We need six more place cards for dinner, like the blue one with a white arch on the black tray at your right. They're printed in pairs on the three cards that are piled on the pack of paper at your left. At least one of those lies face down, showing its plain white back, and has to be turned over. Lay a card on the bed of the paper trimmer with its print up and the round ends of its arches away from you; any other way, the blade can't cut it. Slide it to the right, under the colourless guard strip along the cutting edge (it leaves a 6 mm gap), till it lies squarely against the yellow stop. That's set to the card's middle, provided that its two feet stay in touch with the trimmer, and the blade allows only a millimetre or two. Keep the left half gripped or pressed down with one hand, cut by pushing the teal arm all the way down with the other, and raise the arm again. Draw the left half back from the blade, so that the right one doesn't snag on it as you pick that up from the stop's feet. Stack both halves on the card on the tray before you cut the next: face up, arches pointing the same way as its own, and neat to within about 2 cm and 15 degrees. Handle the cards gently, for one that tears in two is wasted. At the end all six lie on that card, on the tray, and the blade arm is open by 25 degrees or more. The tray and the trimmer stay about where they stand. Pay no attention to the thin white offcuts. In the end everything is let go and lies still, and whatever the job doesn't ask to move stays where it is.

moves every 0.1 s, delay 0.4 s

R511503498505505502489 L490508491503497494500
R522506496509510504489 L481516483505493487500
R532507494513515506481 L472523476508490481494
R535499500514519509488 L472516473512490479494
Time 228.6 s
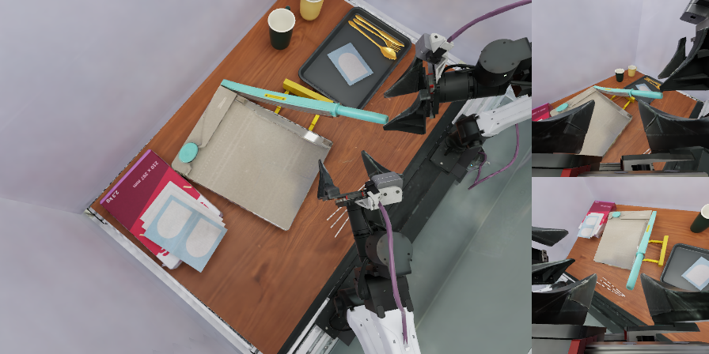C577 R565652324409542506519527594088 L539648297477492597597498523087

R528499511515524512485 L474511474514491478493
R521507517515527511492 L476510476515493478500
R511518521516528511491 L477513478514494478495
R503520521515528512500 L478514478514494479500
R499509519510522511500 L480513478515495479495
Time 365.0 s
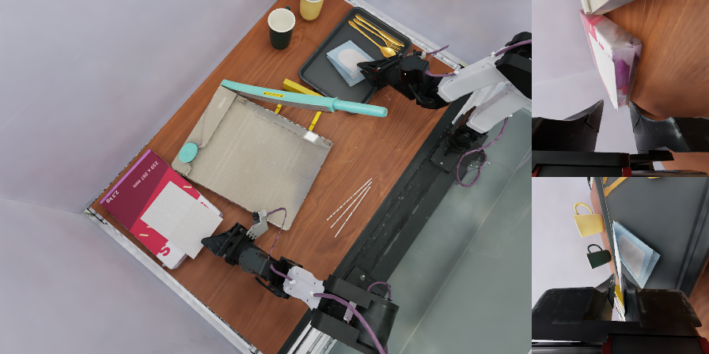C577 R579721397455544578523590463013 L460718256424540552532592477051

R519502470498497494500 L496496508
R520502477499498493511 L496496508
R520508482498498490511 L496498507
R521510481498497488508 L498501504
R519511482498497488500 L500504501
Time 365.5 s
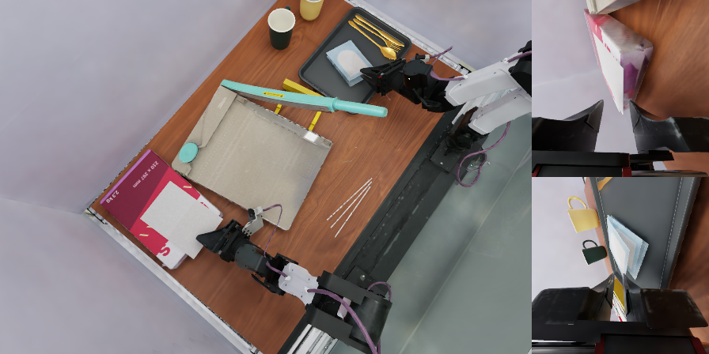C577 R581720390453545576526589463017 L457717258423538552531592477051

R518514483498497488500 L501504500
R517518484497497487500 L501503500
R516518486497498488500 L501503500
R515516487498498489500 L501503500
R513514488498498490500 L501502500
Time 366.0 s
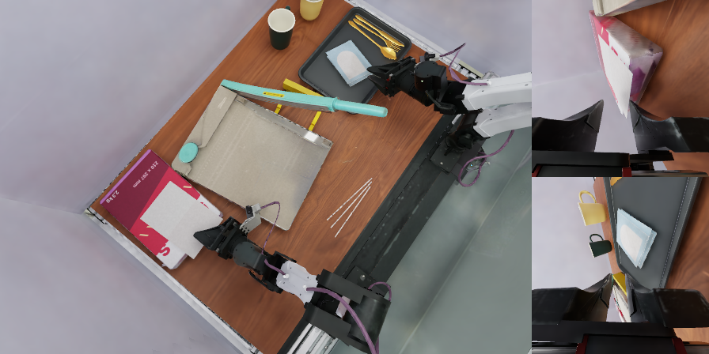C577 R583713386451543576527590466027 L456716260423537553530593479051

R512513490499498491500
R511513492499498492500
R509514494499499492500
R508515494498499493500
R507515495498499494500
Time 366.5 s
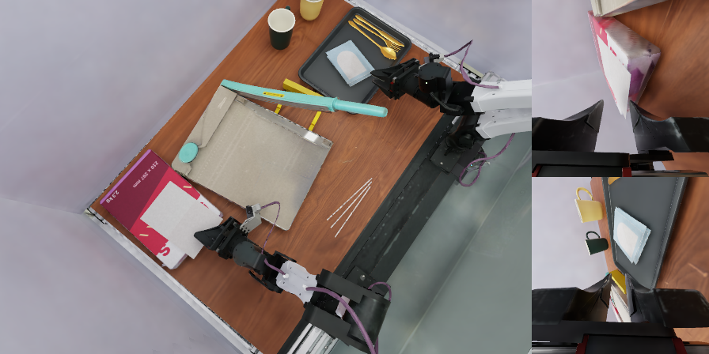C577 R586712383452546574533588467027 L456717260424537553531593479051

R507513496498499494500
R506512496499499495500
R506511496499499495500
R504509497499500497500
R504508497
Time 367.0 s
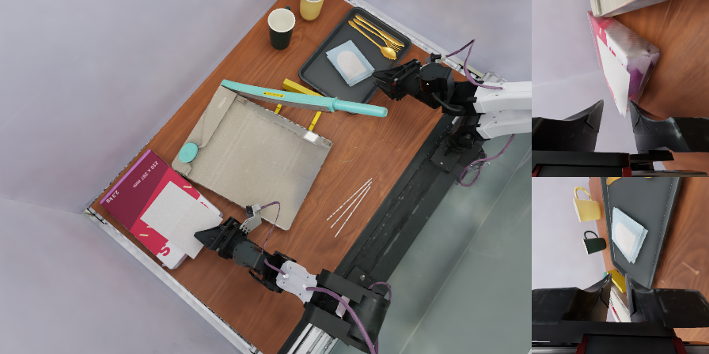C577 R587713382452547574536587467027 L456717260424538553531593479051

R503506498
R502504499
hold
hold
hold
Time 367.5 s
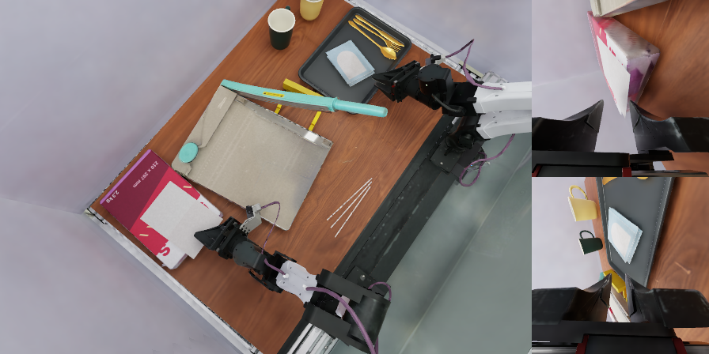C577 R588715381454550573539586467027 L456717260424538553531593479051

L500500500500500501494
L500500500500500501494
L500500500500500501488
L500499500500500501488
L500499500500500501488
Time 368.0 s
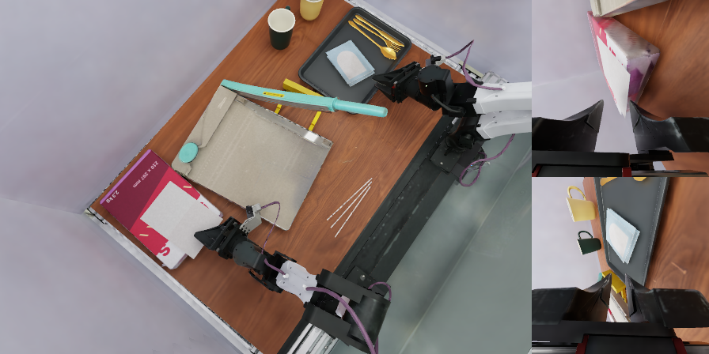C577 R588716381454550573540585466027 L456717260424538553531593479050

L500498500500500501488
L500498500500500501488
L500499500500500501488
L500499500500500501488
L500499500500500500488
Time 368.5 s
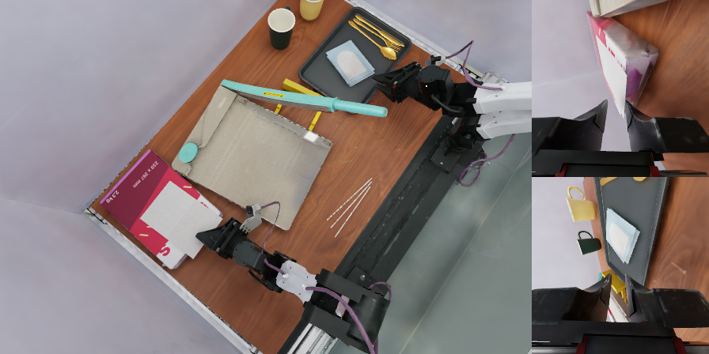C577 R588716381454550573540585466027 L456717260424538553531593479033

L501500499500500500490
L501501499500500499492
L501501499500500499494
L501501499500500499495
hold
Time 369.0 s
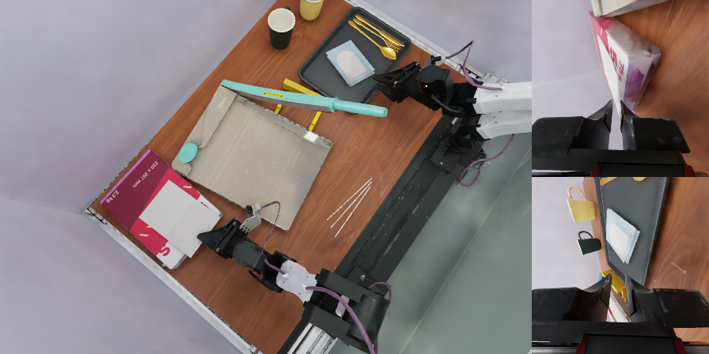C577 R588716381454550573539585466027 L456716260423537553530593479010

hold
hold
L501501499500500499504
L505488502503501499500
L508474505507501498500
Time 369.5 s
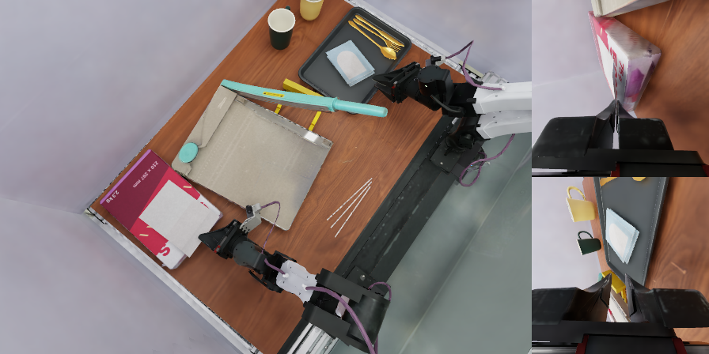C577 R588716381454550573540585466027 L456716260423537553530593479001

L512462508510502497500
L514455511513502496500
L515459514513503494500
L514463515513503492500
L512462516514503493500
L511458516514503493500
L508470513511503495500
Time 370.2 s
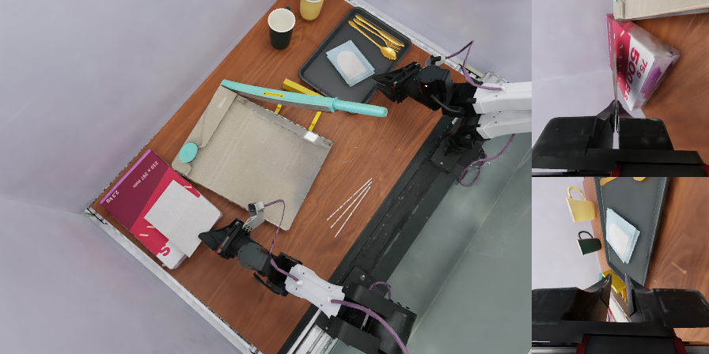C577 R588716381454550573539585466027 L459705261423532555529595486001

L505481510507503495500
L502493507504502496500
L500498506502502497500
L499493507503502499500
L498490507503502500500
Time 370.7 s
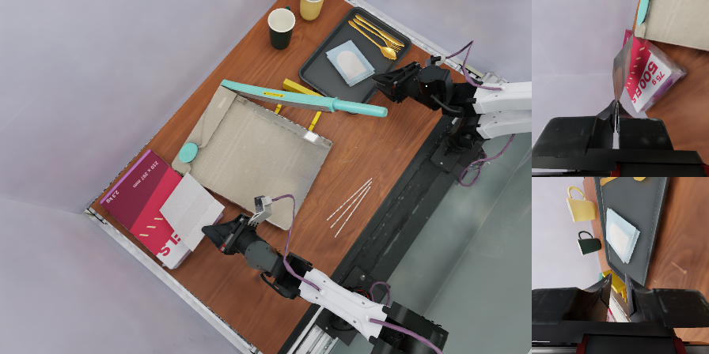C577 R588716381454550573539585466027 L463691264425527561533594499001

L498491506503502500500
L499493505
L500498503
hold
hold
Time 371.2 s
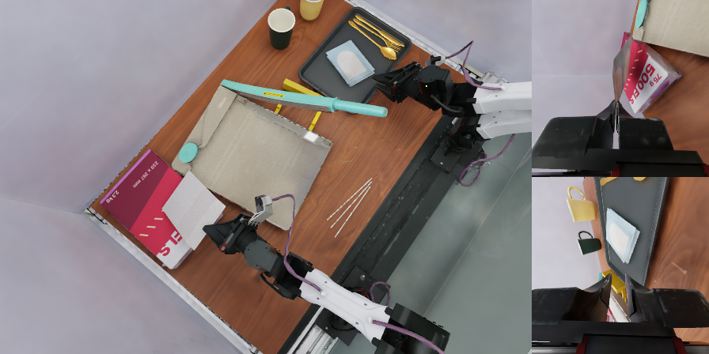C577 R588716381454550573539585466027 L463692265426529561536593500001

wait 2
R501488491506495496500 L502496501503499493490
R501476482511491493500 L504492502506499486499
R501465475516487490507 L506487503509499480499
R504461474519487487507 L509485502511499477499
R506464477520488483508 L512489500511499475499
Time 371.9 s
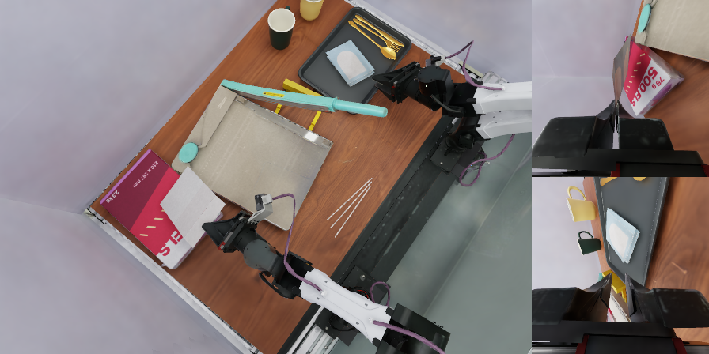C577 R588716381454550573539586466027 L463690266427528563537593501001

R506463478520489482500 L514495500511499472499
R508463479521489481506 L514500499511499471499
R509462480521489481500 L513500500511499470499
R510462480522489482506 L513502502511499470499
R510462480522490482500 L513504505511499470499
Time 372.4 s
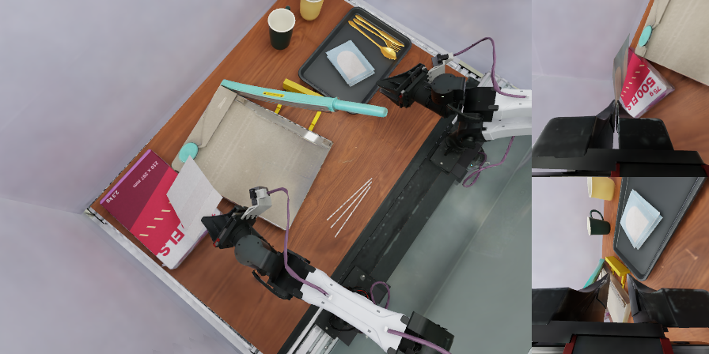C577 R586703369443539572548587491036 L464683269434534567554583511001

R510462480523490482506 L514508507510499469499
R510461481523490482500 L514510508510499469499
R510461482523490483506 L513507509511499470499
R511461483523490483500 L513506509511499470499
R509463483524490483506 L513505510511499470499
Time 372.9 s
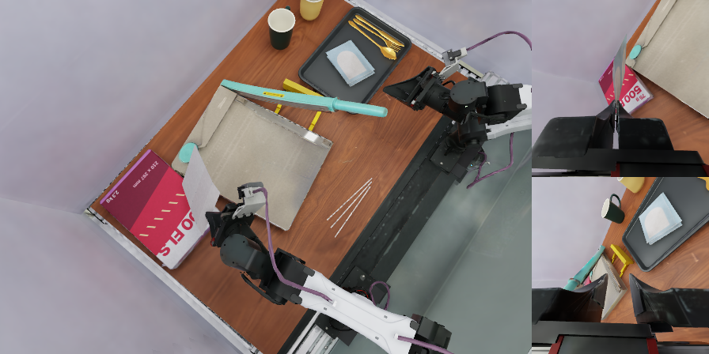C577 R586688356434531568560576524044 L468678273446542573578559523001

R508464483524490483500 L513503510511499470499
R503468482525490483505 L513504511511498470499
R499470481525490483500 L514506511511498470499
R494473481525490484500 L514508512510497470499
R490474480524489484500 L513510513509496470499
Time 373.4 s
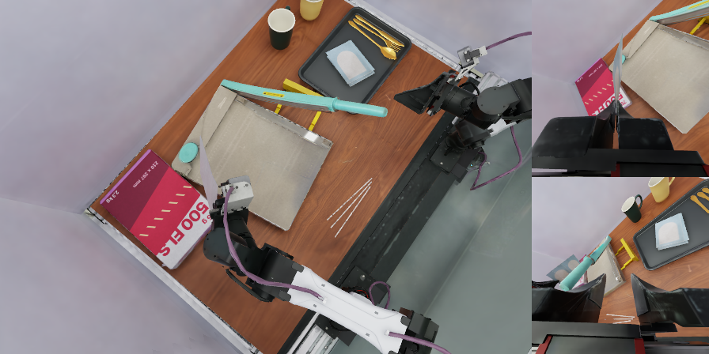C577 R586672345425523562562559552052 L471678278460547578591528530001

R485476479524489485500 L513511514508496470499
R481477477524488486500 L513511516507496470499
R478476476523487487500 L514513516507496470499
R475474474522486488500 L515513518506496470499
R482477482516490492500 L516514518506496470499
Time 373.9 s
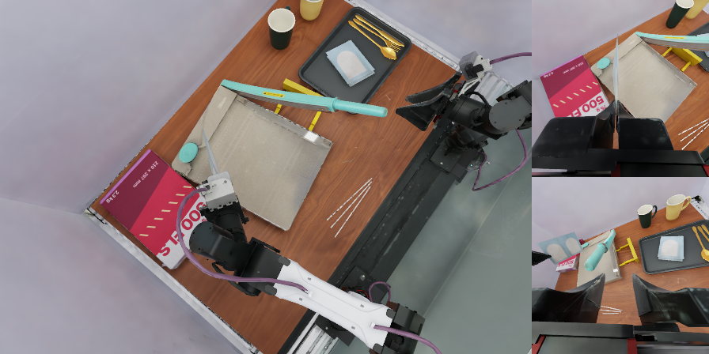C577 R582665335420522555559533573055 L474679283471549582593496535001

R490482489509493496500 L515514519506496471499
R498487497504496499500 L513515517506496471499
R500487499502497500500 L511515516507496472499
R500487499 L508515514507496473499
R500488499 L506516514508496474499
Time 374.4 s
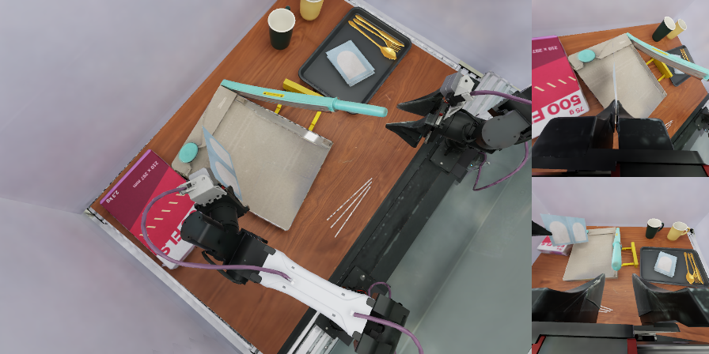C577 R573661325416522549551502586055 L479685290483551585582460541001

R500489499 L505518512508496473499
R501493500 L505523510507496473499
R501497500 L506527508507496472499
R501499501 L506529506506496472499
L505528505507496471499
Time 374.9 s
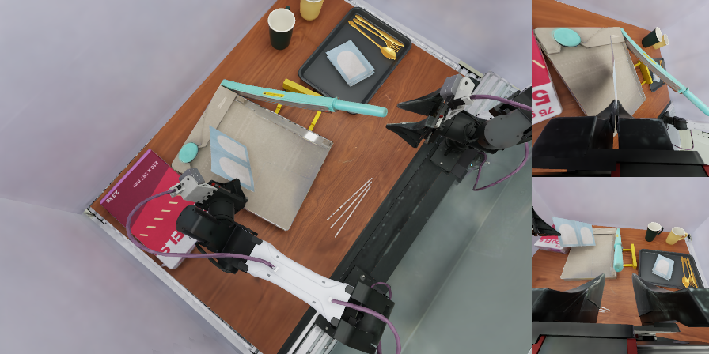C577 R573659325415522548549500587055 L481689295492549587564436542001

R501500501 L504526505507496472499
R501500501 L505526504507496473499
L504525503507496473499
L503526502505496477499
L502528502502497480499
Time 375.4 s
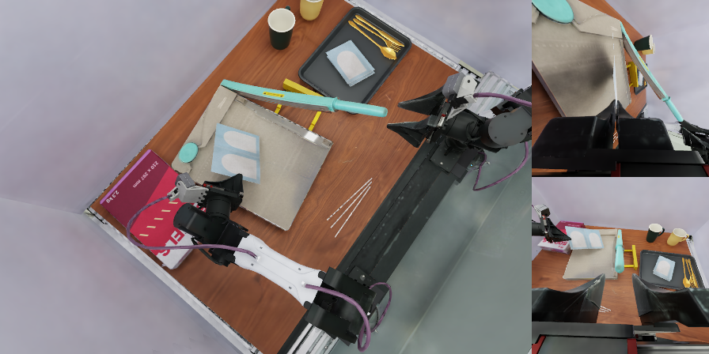C577 R573658325414521547548500588055 L482698299502544590536416541001

L502529500498498487499
L503528499495499492499
L504526498494500496499
L503519497495500498499
L502519497494500500499
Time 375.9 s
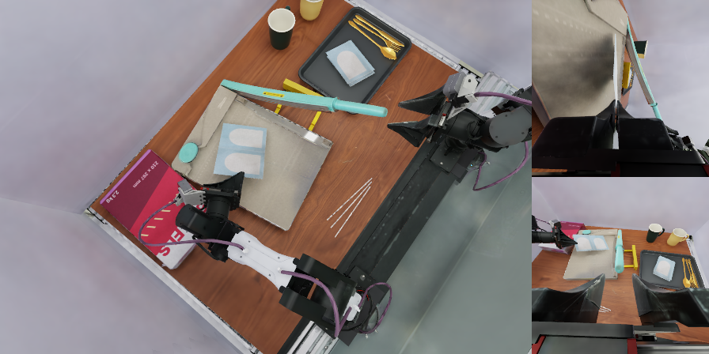C577 R573657325414521547548501588055 L483708302508539592506408539001

L502520498493500501499
L502520498493500502499
L502520498493500502499
L502520498493500502499
L501520498492501502499
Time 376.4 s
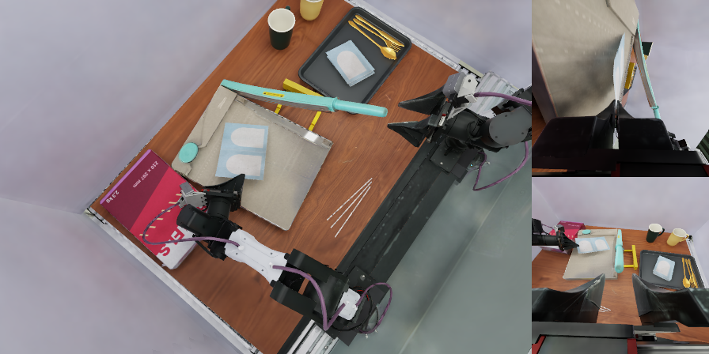C577 R573658325414521547548500588055 L483712302509542590502409542001

L501519498493501502499
L501516497494501501499
L501514496495500501499
L501512495496500501499
L501510496497500501499
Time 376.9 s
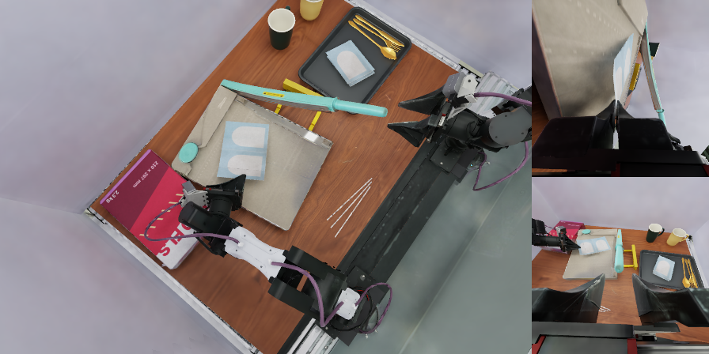C577 R573658325414521547548500588055 L483716303509547588504412547001

L501510496497501501499
L501510496497500501499
L501509497
L501506497
L501504498
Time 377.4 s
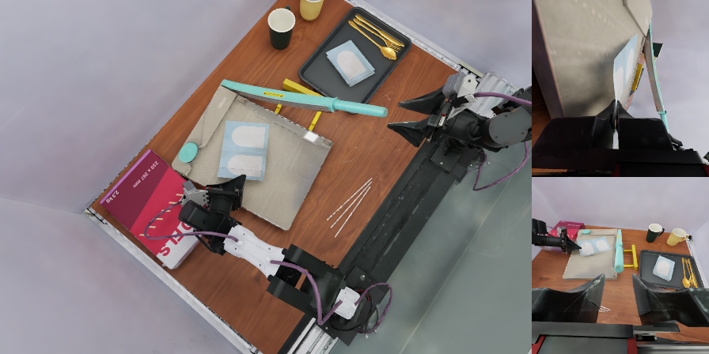C577 R573658325414521547548500588055 L484718303509549587504413548001

L502503498
L502502499
L502502499
L502502499
L502502499
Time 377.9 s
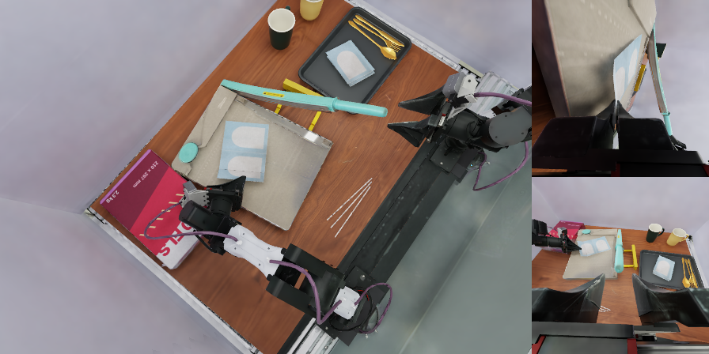C577 R573658325414521547548500588055 L483719302509551586505414550001

L502502499
L502501499
hold
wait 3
L505500505500504499499
L511501509499507498499
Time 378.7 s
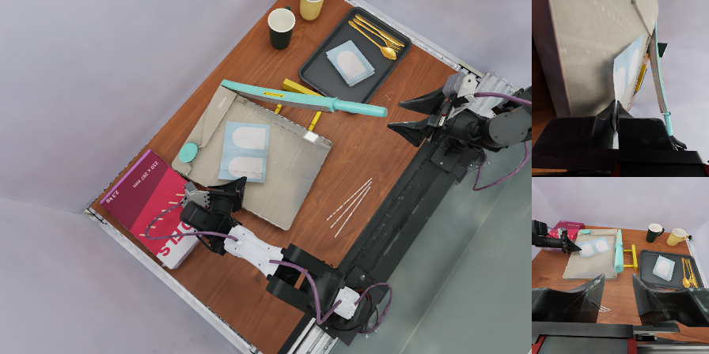C577 R573658325414521547548500588055 L484720302509551586504414551001

L516501513499508499499
L518498517501509500499
L521497519501509500499
L522497520501509500499
L524497523502510500499
L525498525501511501499
L525498528501511501499
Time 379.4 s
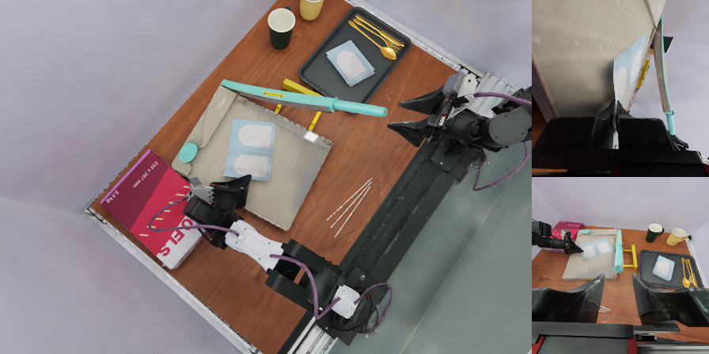C577 R573658325414521547548500588055 L488722304515552584506415552001

L525498529501511501499
L525498528501511501499
L524498527501510501499
L525498524500510501499
L526498521500509501499
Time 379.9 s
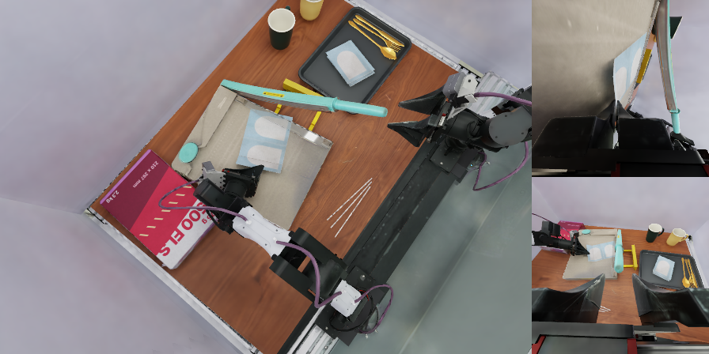C577 R573658325414521547548500588055 L499722313526552582512414550001

L519498515500507501499
L517498512500506501499
L513498510500505501499
L512498510501505501499
L512498510501505501499
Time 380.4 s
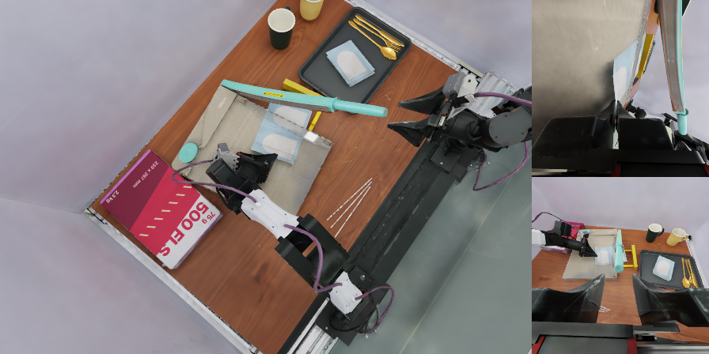C577 R573658325414521547548500588055 L509722321535551578518414548001

L511498509501504501499
L510498509500504501499
L510498508500504501499
L509498508500504501499
L508498508501503501499
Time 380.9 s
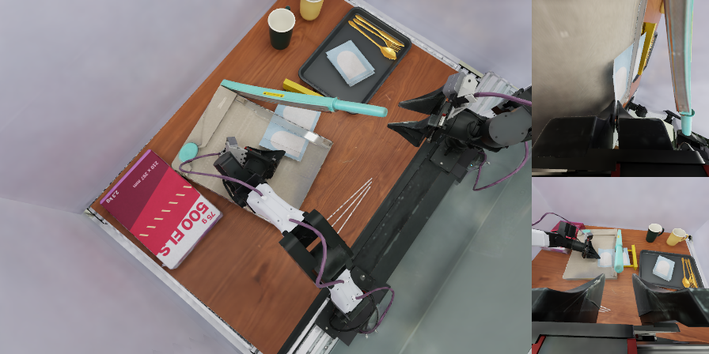C577 R573658325414521547548500588055 L514722323539551577520414547001

L505498507
L503498506
L501498505
L500498504
L500498504
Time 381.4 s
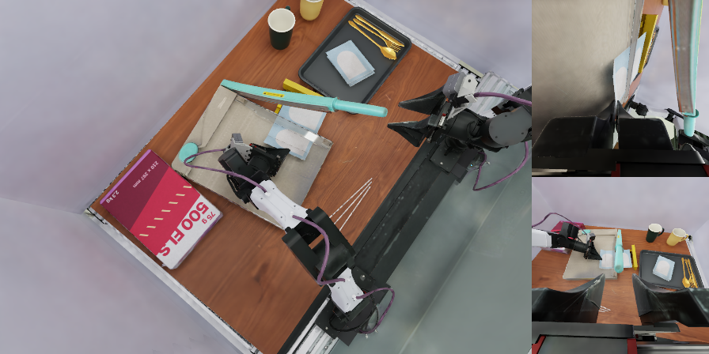C577 R573658325414521547548500588055 L517722325541551575521414547001

L500499504
L500498504
L500498504
L500498504
L499499503
L498499501
L497499500
L497499500
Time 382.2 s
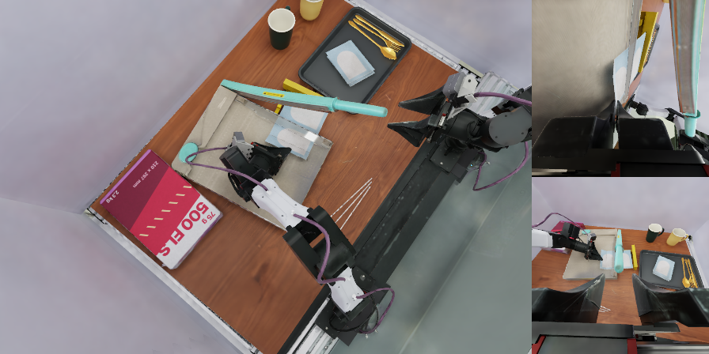C577 R573658325414521547548500588055 L518722325542551575522414546001

L497499500
L497499500
L498499500
L498499500
L498499500
L498499500
hold
R495505503497500495500
R490510506494500489500
R485514506492499486500
R483519506492498485500
R485524503494496488490
R486522501496495492490
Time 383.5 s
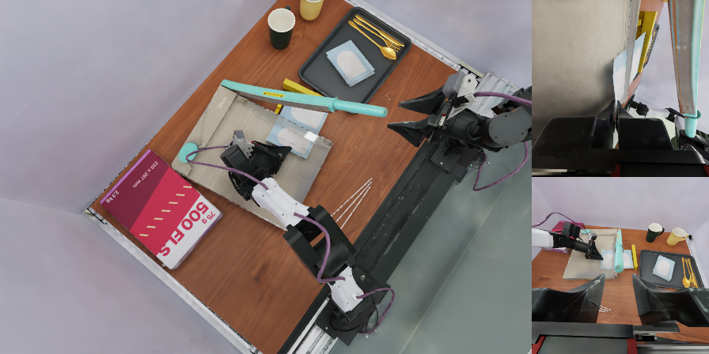C577 R573658325415523547549501587055 L518722326542551575522414546001

R487517500497495495492
R490512498498496497500
R490511498499496498491
R490511498500496498491
R489511500500497499494
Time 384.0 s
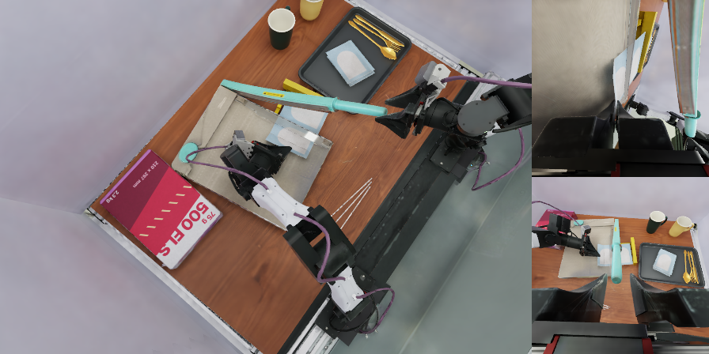C577 R567662329420536547551501586046 L518721326542551575522414546001

R488513501501497498500
R488515501501497498500
R490515500501497497500
R493513499501497498500
R495511498501497498500
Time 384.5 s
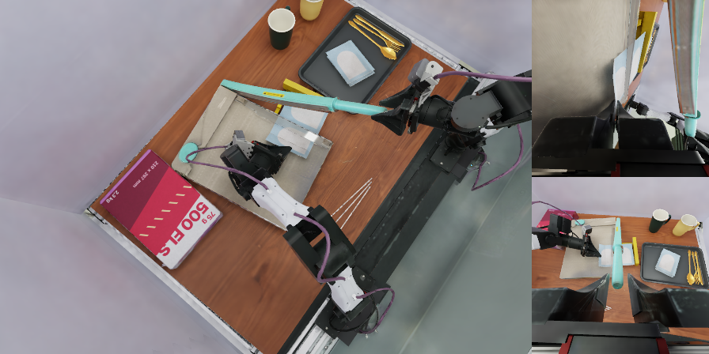C577 R564663330419537546550503586037 L518721326542551575522414546001

R496510498501497498500
R496509498501497498500
R497510498501497498500
R497509498501498498500
R498506499
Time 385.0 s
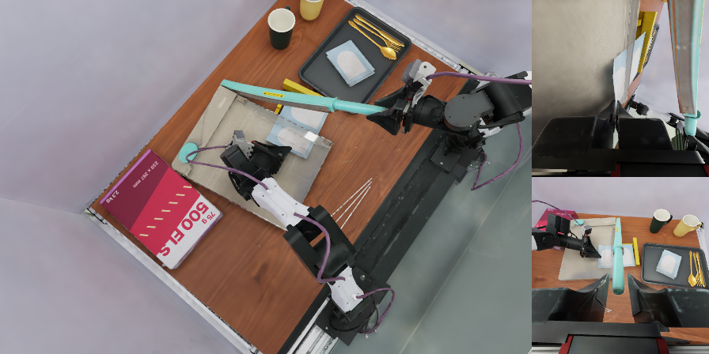C577 R562664331419537546550502587037 L518721326542551575522414546001

R498502499
hold
hold
hold
hold
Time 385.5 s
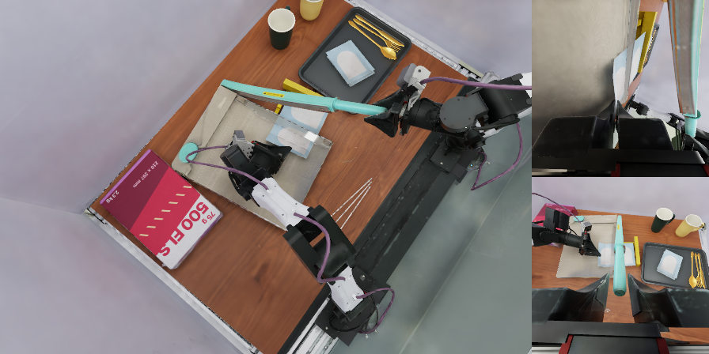C577 R562667330419538544548500588037 L518721326542551575522414546001

L501500500500501500499
L502500501
L503500501500502500499
L505501501
L505502500499502499499
L506502500499503499499
L506502500499503499499
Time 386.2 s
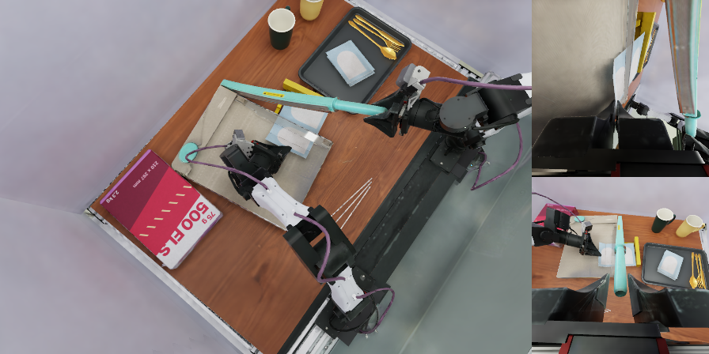C577 R561667330419538544548501588037 L518721326542551575524414545001

L506502500
L507503500
L507503500
L506503500
L506502500
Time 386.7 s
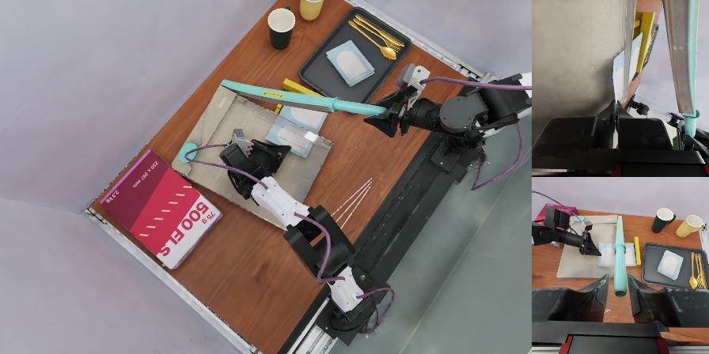C577 R561667330419538544548501588037 L518721326542551575524414545001

L506501500
L505501499
L505500499
L505501499
L505501499
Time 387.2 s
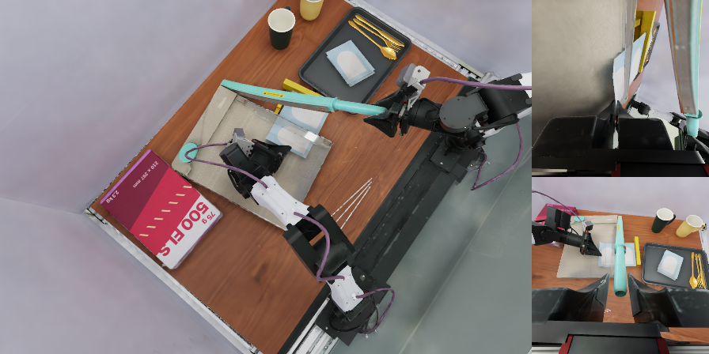C577 R561667330419538544548501588037 L518721327543551574525414545001

L503501499
L500500498
L500500498
hold
hold
hold
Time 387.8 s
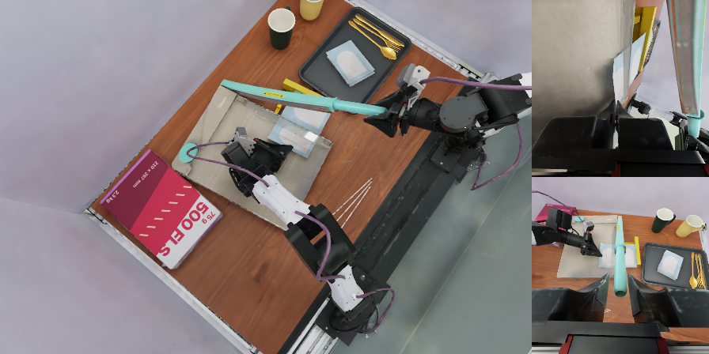C577 R561667330419538544548501588037 L519721327544551574526414545001

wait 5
R501500500500500500493
R501500500500500500493
R500500500500500500494
hold
hold
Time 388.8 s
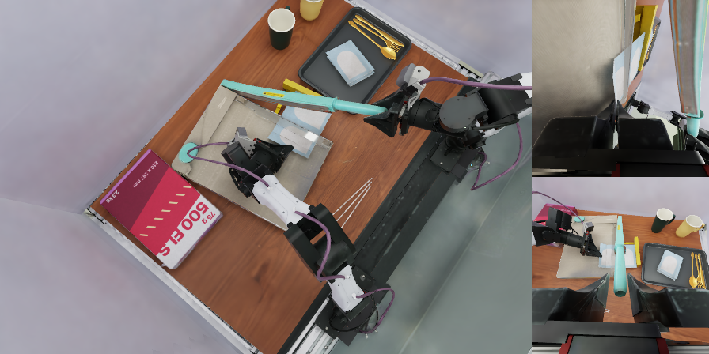C577 R561667330419538544548500588036 L520721327544551573525414545001

hold
R500499500500500500493
R500499500500500500493
R500499500500500500494
R499499498
R499499498
R499499498
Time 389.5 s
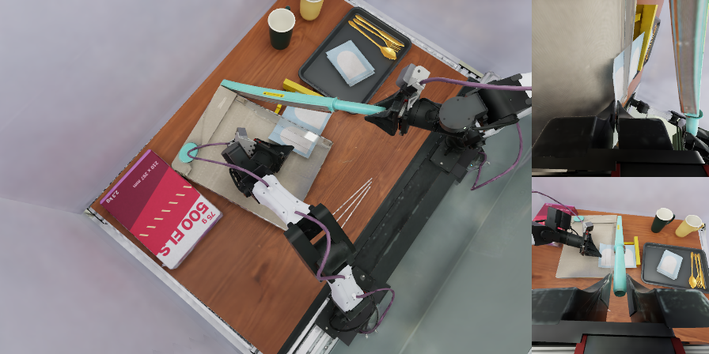C577 R562667331419538545549500587026 L520721327545551573524414545001

R499499498499499500490
R499499498499499500490
R499499498499498501491
R499499498499498501491
R499499498499499501491
R499499498
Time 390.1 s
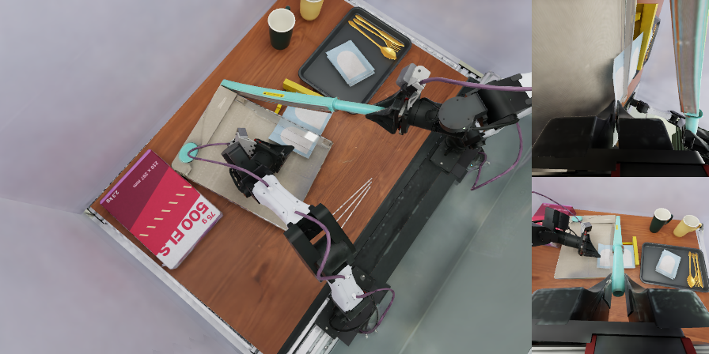C577 R562667331420538546549499587022 L520721326545551573524414545001

R499499498
R499499498
R499499498
R499499498
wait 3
R505513496498499499490
R511526493497499498490
R514533491497500497490
R517542490497501495490
R518547490497501493490
R517546490497501493490
R516549491497501493490
R515549491497501493490
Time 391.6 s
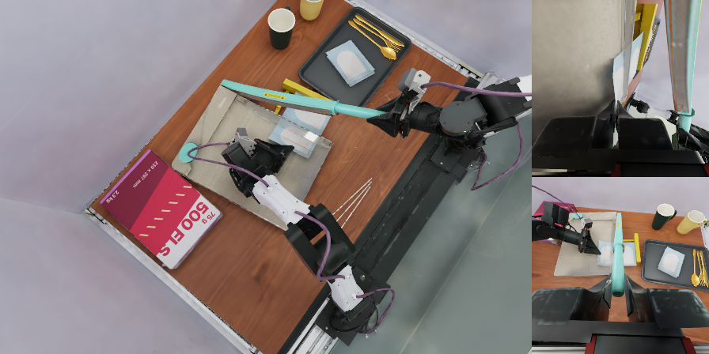C577 R564672330419539544548501588022 L520721326545551573524414545001

R513547492497501494490
R512547492497501494490
R511547493497501495490
R509545493497501495490
R509548494497501494490
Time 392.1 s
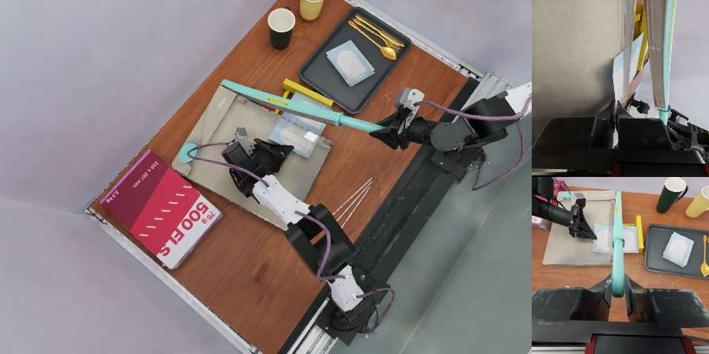C577 R571689326422546543548500588022 L520721327545551574524414545001

R507547494498501494490
R506545495498501495490
R504533496498501496490
R503528497498501497490
R502522497
